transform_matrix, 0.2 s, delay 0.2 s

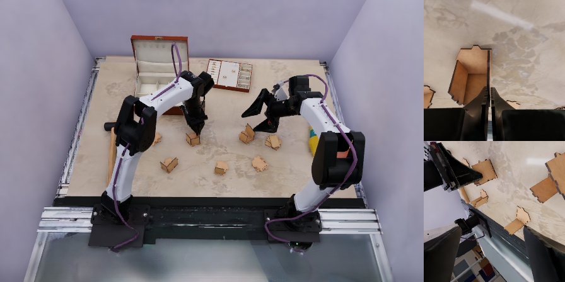R 321 -148 153, 23 75 -63, -19 -60 -78, 80. L 326 51 56, -2 -1 -100, 37 -93 0, 3. Camera -193 -7 960, 47 0 -88, 3 -100 2
right matrix: 0.956 -0.189 0.226 0.321 -0.294 -0.597 0.746 -0.148 -0.006 -0.779 -0.627 0.153; gripper: 0.080
left matrix: 0.927 0.374 -0.018 0.326 0.374 -0.927 -0.006 0.051 -0.019 -0.002 -1.000 0.056; gripper: 0.003

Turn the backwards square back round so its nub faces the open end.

right matrix: 0.956 -0.188 0.226 0.321 -0.294 -0.597 0.746 -0.148 -0.006 -0.780 -0.626 0.153; gripper: 0.079
left matrix: 0.928 0.370 -0.038 0.323 0.371 -0.926 0.061 0.062 -0.013 -0.071 -0.997 0.025; gripper: 0.000
